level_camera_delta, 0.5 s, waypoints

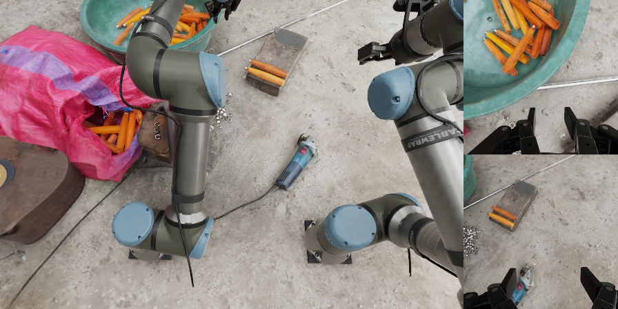R 375 543 545, 0 87 50, 100 1 -2, 88. L -48 748 984, -14 97 21, 90 4 43, 43. Camera 977, -1 89 45, 100 1 0

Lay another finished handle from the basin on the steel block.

L374532580496542499500
